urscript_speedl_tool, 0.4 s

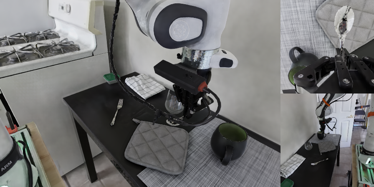R 150 340 418, 1 100 0, -58 1 81, 6. Camera 507, 0 54 84, 100 0 0

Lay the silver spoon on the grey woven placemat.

speedl(in_tool([-0.015, -0.142, 0.001, 0.01, 0.00, -0.04]), a=5)
rq_move(255)
